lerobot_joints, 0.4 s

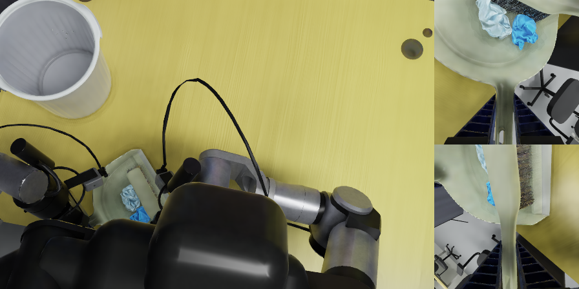R joints -47 -17 67 -110 -63 83 -35, 86 95 81, -34 35 -87, 47 -74 -49, 22. L joints 30 53 6 -129 73 87 113, 72 280 66, -19 -40 -90, -57 -70 43, 26. Camera 80 -23 1300, 19 4 -98, 19 -98 0
{"right_j1.pos": -46.6, "right_j2.pos": -17.2, "right_j3.pos": 66.9, "right_j4.pos": -110.1, "right_j5.pos": -62.7, "right_j6.pos": 83.3, "right_j7.pos": -35.0, "right_grip.pos": 21, "left_j1.pos": 29.6, "left_j2.pos": 52.6, "left_j3.pos": 5.7, "left_j4.pos": -128.6, "left_j5.pos": 72.7, "left_j6.pos": 87.2, "left_j7.pos": 112.9, "left_grip.pos": 25}

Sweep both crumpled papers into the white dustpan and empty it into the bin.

{"right_j1.pos": -52.4, "right_j2.pos": -23.4, "right_j3.pos": 58.4, "right_j4.pos": -118.8, "right_j5.pos": -73.0, "right_j6.pos": 89.6, "right_j7.pos": -31.7, "right_grip.pos": 0, "left_j1.pos": 35.2, "left_j2.pos": 53.8, "left_j3.pos": 15.7, "left_j4.pos": -134.8, "left_j5.pos": 81.0, "left_j6.pos": 88.0, "left_j7.pos": 114.3, "left_grip.pos": 0}
